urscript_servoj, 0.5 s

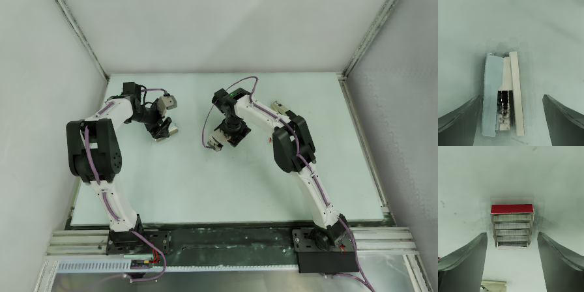R joints 36 143 125 -71 0 -101, 418 -41 22, 1 1 -100, 68 74 1, 55. L joints 3 116 81 -38 36 59, 427 254 56, 28 -58 -77, -89 -46 2, 67. Camera -104 35 867, 48 0 -88, -1 -100 -1
servoj([0.6239, 2.5029, 2.1811, -1.2359, -0.0057, -1.7640]) # right
rq_move(91) # right
servoj([0.0450, 2.0247, 1.4209, -0.6624, 0.6250, 1.0365]) # left
rq_move(54) # left

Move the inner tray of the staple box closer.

servoj([0.6105, 2.4410, 2.1472, -1.2686, -0.0560, -1.6592]) # right
rq_move(89) # right
servoj([-0.0813, 2.0980, 1.6280, -0.9793, 0.1808, 0.9440]) # left
rq_move(88) # left
